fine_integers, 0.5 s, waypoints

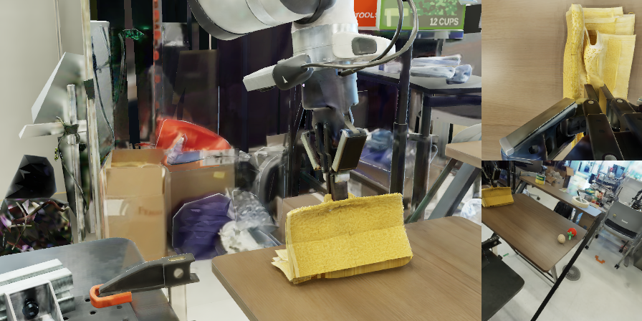R 597 276 107, 0 -24 -97, -1 97 -24, 9. Camera 212 -397 376, 33 90 -28, 94 -34 0
59711,27611,10723,-110,31162,-3823,892

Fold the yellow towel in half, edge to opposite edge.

60408,29489,8623,197,30771,-6502,32
